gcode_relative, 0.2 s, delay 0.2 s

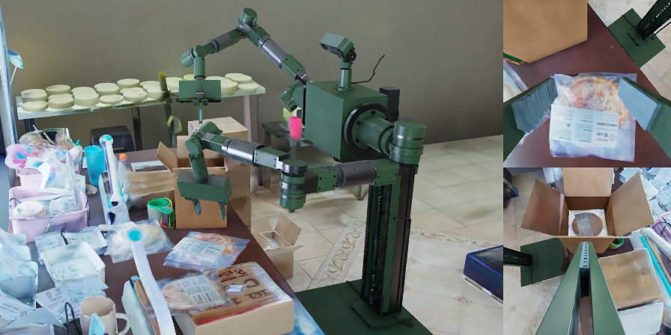R 425 -287 317, 18 62 -77, 96 -28 0, 0. L 499 85 116, -26 -34 -91, -79 62 -1, 76. Camera 946 1676 868, -32 -88 -34, -94 34 0

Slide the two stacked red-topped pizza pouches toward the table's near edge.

T2 G91 G1 X-3.5 Y-4.5 Z-9.8 A-0.1 B0.1 C-0.5 S70.1
